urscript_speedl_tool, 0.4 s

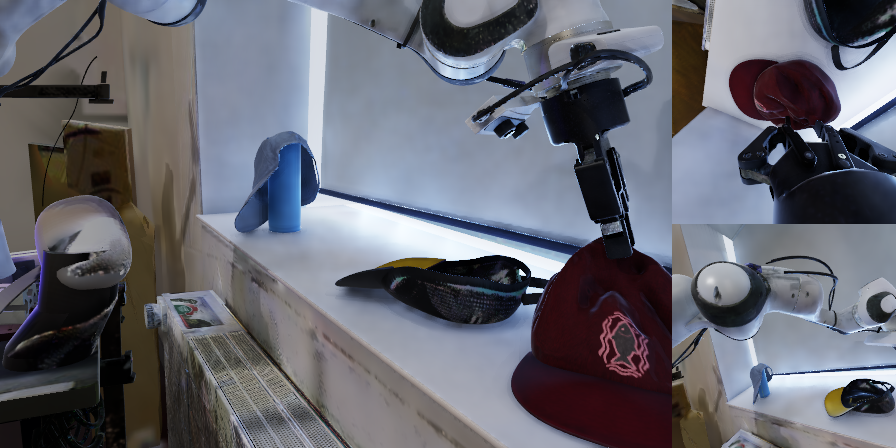R 295 122 546, 28 94 -18, 53 0 85, 44. Camera 250, 0 19 98, 100 -1 0

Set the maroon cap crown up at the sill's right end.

speedl(in_tool([-0.015, 0.001, -0.160, 0.00, -0.01, 0.01]), a=5)
rq_move(0)
